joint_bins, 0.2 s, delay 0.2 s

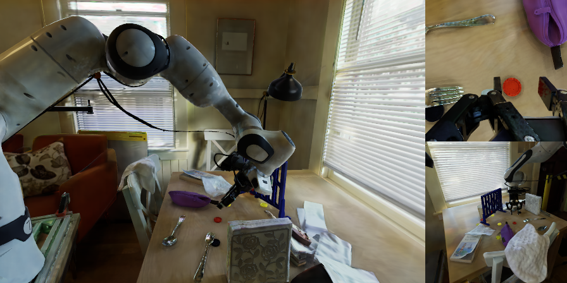R joints 6 51 -7 -85 33 104 28, 586 118 82, -42 45 -79, 70 71 3, 48. Camera 271 -519 484, 38 90 -22, 92 -39 1

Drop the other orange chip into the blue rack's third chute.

127 132 129 130 130 128 128 138
